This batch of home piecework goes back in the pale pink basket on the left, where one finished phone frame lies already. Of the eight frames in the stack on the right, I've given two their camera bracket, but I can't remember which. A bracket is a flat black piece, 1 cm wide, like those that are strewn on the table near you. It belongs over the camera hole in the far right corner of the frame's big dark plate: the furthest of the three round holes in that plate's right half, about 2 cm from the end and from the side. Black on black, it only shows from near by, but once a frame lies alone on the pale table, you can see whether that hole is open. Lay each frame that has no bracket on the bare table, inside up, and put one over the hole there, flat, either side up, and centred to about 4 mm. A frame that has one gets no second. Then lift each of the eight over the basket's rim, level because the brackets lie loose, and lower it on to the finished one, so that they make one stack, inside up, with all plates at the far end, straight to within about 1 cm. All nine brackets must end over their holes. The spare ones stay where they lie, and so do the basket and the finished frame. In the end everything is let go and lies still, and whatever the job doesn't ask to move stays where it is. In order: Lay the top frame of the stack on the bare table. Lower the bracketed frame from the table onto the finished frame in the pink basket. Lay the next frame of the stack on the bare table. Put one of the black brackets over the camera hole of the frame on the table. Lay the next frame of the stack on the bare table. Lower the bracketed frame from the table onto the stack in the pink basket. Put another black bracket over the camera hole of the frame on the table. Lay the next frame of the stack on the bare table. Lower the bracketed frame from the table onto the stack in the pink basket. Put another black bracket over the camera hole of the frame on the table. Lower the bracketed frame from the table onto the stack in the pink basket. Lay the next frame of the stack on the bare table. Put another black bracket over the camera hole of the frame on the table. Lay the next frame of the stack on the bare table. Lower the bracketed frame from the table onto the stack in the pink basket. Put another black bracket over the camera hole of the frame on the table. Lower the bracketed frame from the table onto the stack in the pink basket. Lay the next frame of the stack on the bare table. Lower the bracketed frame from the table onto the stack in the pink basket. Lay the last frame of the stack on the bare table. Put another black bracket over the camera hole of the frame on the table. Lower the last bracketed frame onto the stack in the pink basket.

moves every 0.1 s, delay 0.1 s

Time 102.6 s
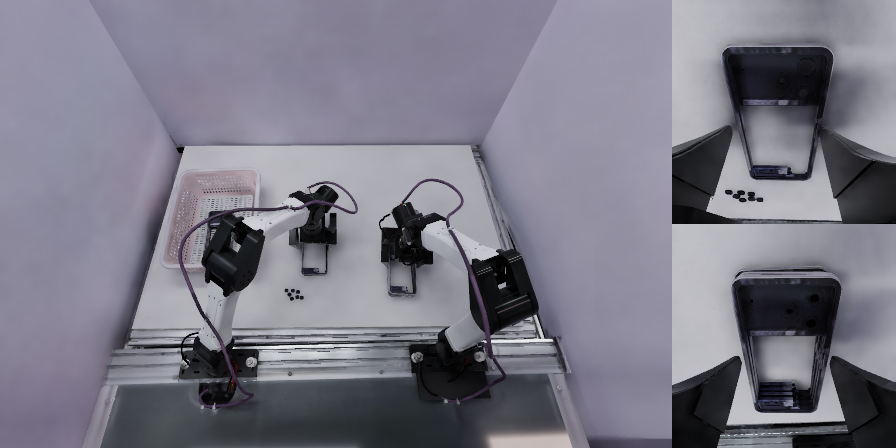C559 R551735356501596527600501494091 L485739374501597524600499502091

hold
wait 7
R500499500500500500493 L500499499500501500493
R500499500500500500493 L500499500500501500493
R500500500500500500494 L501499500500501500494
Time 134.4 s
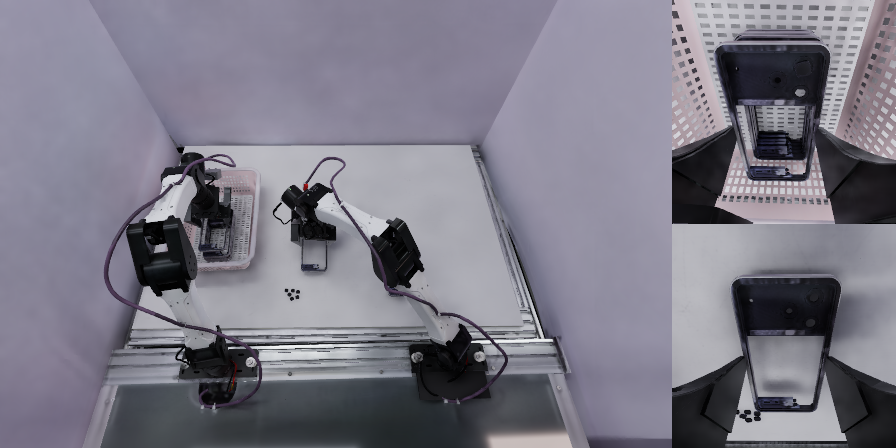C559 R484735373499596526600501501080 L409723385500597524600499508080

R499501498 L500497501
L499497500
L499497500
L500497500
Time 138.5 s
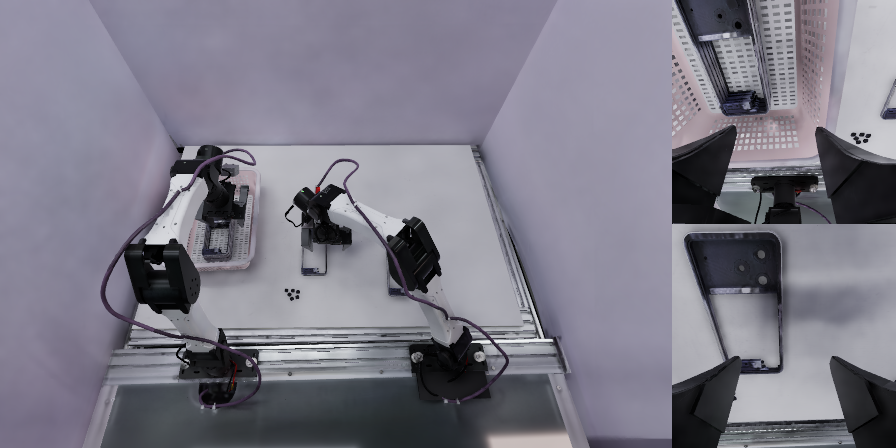C559 R498730366502597523600497500091 L428706373503597524600498494068

R577494493504501504500 L567494437499537500465
R576500491503501503500 L567494438500541500469
R576504489 L566493438501544500482
R575506487501499501500 L558493444500545499500
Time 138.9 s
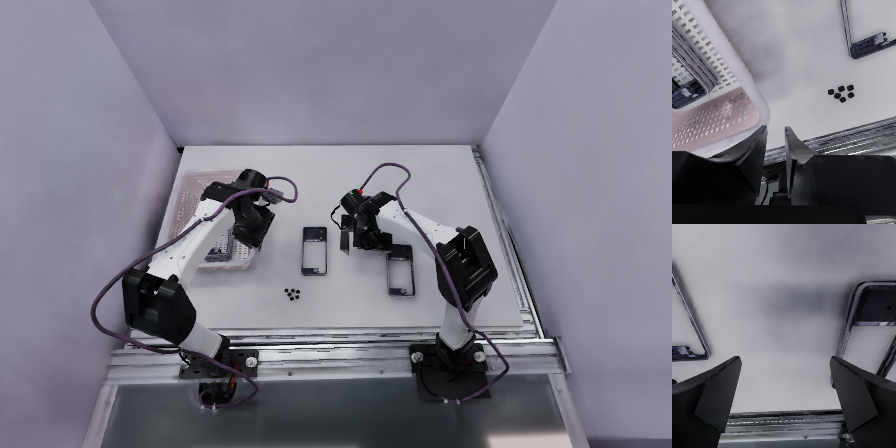C559 R525726361501597526600500495091 L452705354510597520590499457020

R574506487501499500500 L550494451500545499500
R555512491 L529496466499544499500
R537518495500497500500 L514497477499545500500
R516523499499495500500 L503507486499547499500
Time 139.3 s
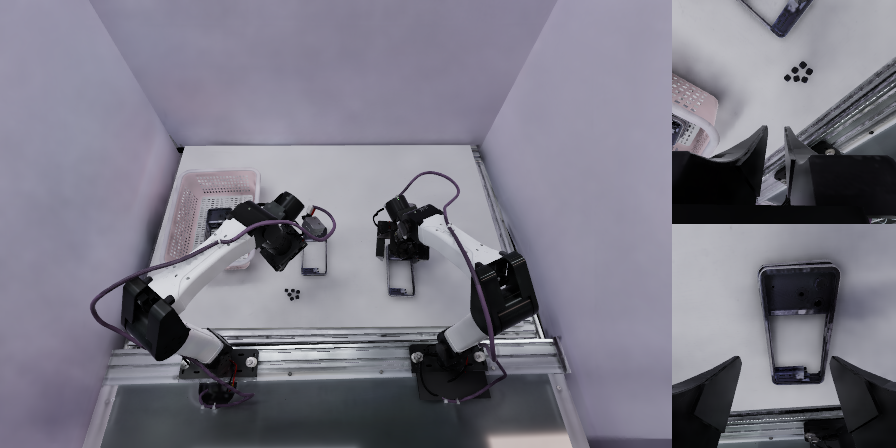C559 R547727356502596527600501491091 L468705341518597515565500424019

R505525502498496500500 L499516489499549499500
R501519504499497500500 L499536489499551499500
R499514505 L502550493500553498500
R500513503 L505560497501553496500
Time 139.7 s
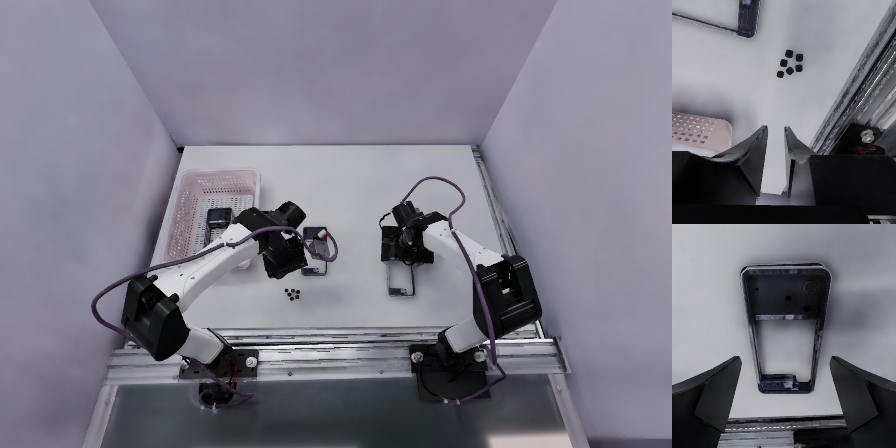C559 R551731355501596528600501494091 L467711336520598503527498404019

R501512501497499500500 L507564501502553494500
R502512499496499499500 L510557504502549493500
R502512498496499499500 L511548505503544493500
R502511498496500499500 L512527507503532493500
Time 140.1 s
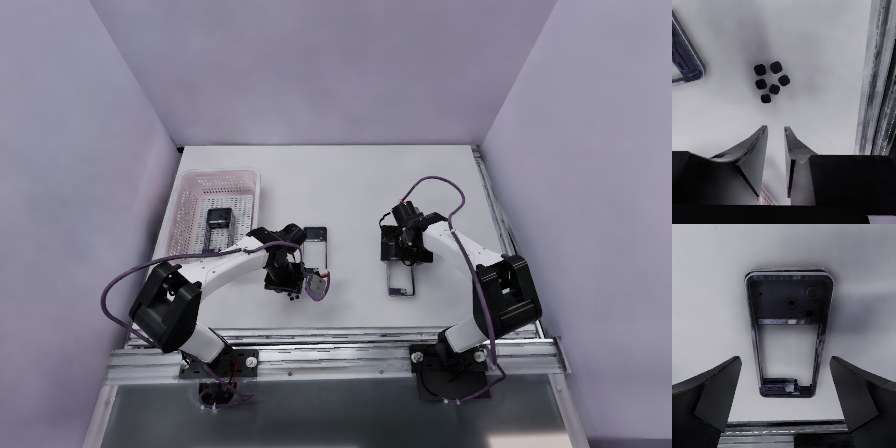C559 R550731356500595530600502495091 L465733332517598489475494403019

R502510498496500499500 L511513507503521493500
R502506499 L509503504501512494500
R501502500 L506501500499507495500
L503501496497503497500
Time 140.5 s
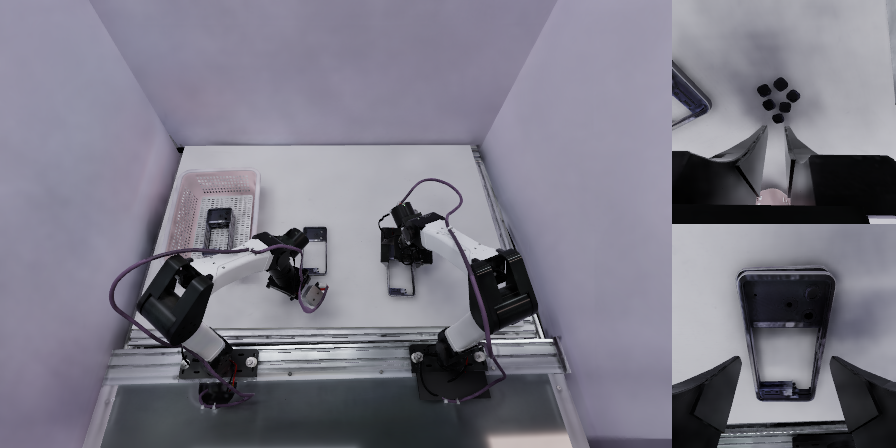C559 R551734356501596526600500495091 L467738334519598490454499411019

L501501495497501498500
L500501494496500498500
L500501494496500499500
L500501495497500499500
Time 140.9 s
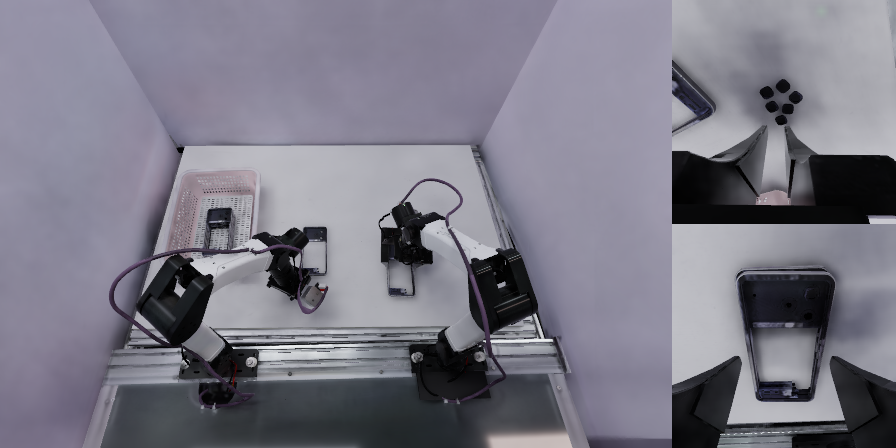C559 R551734356501596526600501495091 L467738334520597490452500412019

L500500495
L499500496
L498500496
L498500497
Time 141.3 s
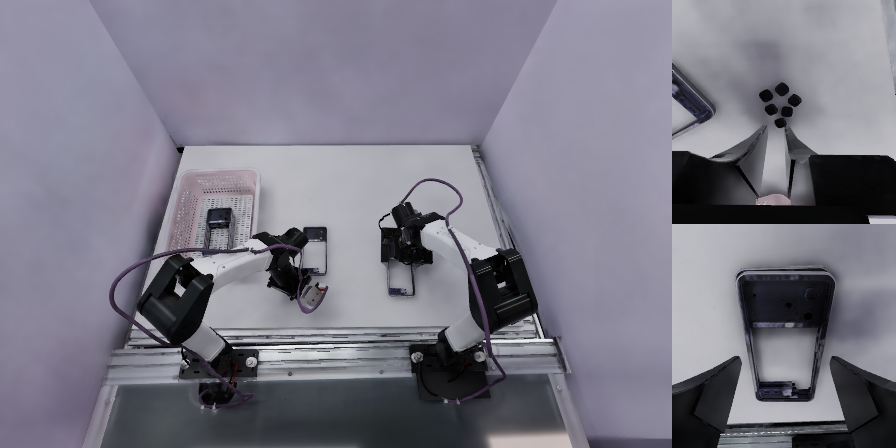C559 R551734356501596526600501495091 L468738334521597488452500412019

L498500498
hold
hold
hold
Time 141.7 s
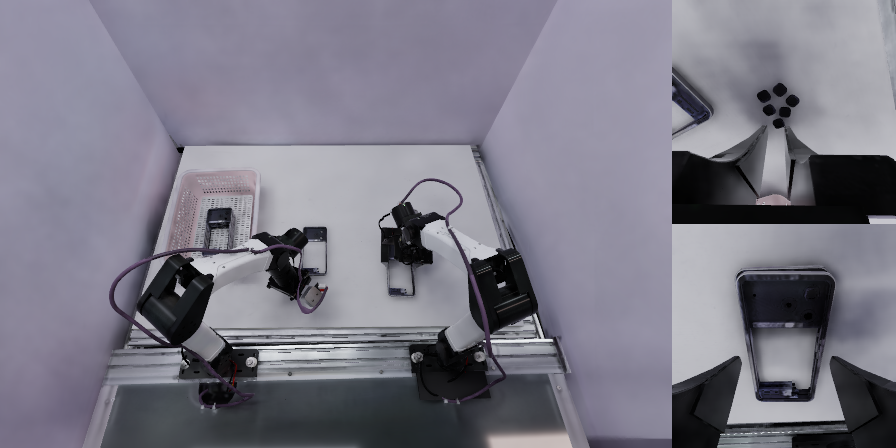C559 R551734356501596526600501495091 L468738334521597488452499412019

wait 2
L499502500
L499504499
L500507500
L501509501
L503508504
